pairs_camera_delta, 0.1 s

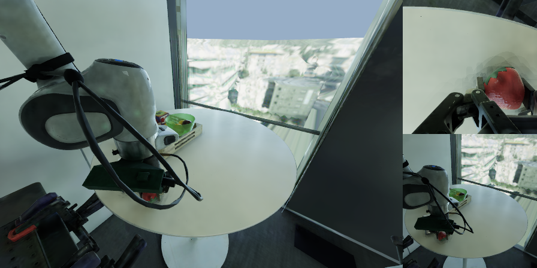R -145 181 400, -3 87 50, -100 -6 3, 45. Camera 377, 3 -87 -50

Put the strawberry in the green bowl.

position x=+1 y=-24 z=-13 rotation rx=+0.0 ry=+0.1 rz=+0.0 grip=-40
